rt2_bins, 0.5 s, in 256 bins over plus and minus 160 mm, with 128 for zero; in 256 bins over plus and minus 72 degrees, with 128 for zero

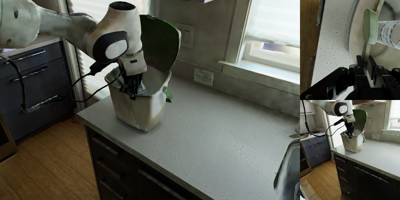R 598 35 189, 19 14 -97, 95 23 22, 10. Camera 95 -484 638, 63 55 -55, 66 -75 0

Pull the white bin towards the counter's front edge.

0 127 127 150 128 127 127 61
